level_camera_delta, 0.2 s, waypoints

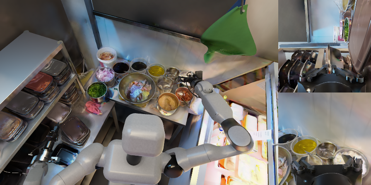R 374 975 786, -15 58 80, 98 1 18, 88. L -521 1056 414, 14 -2 99, -1 100 2, 7. Camera 1276, 2 84 54, 100 -3 0

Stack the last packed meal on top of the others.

L531497459500503499493
